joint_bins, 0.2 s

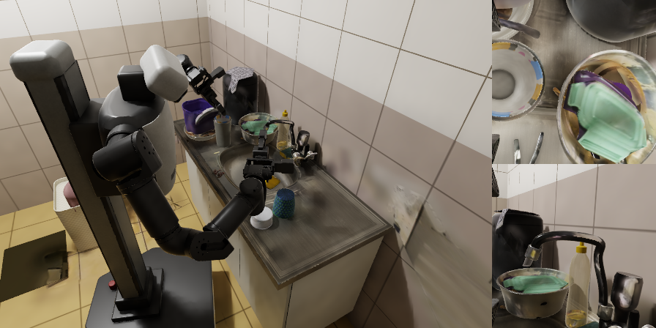R joints -30 -22 42 -99 -125 28 -16, 452 166 246, 31 95 -11, 4 -12 -99, 92. L joints 41 51 66 -118 135 74 70, 289 542 197, 44 20 -87, 41 -91 0, 92. Camera 228 -883 936, 11 79 -60, 99 -13 0

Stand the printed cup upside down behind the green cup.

128 128 128 128 128 128 128 255 126 127 126 129 122 130 124 145
